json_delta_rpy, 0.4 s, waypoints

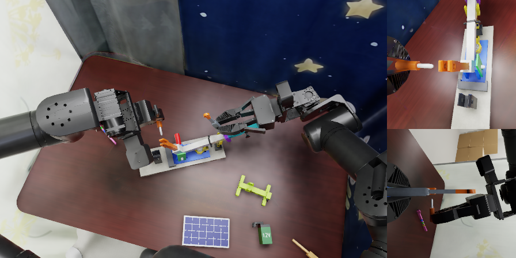R 457 22 208, -45 87 -22, 89 46 1, 12. L 445 202 182, 41 -18 -89, -43 83 -37, 13. Camera 148 14 969, 35 9 -93, 26 -97 0

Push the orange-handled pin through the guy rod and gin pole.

{"right": {"position": {"x": 0.6, "y": -0.2, "z": 0.9}, "rotation": {"roll": -0.5, "pitch": -0.4, "yaw": -0.4}, "grip": 0.00}, "left": {"position": {"x": -0.3, "y": -0.1, "z": -0.1}, "rotation": {"roll": -0.1, "pitch": -0.1, "yaw": -0.1}, "grip": 0.00}}
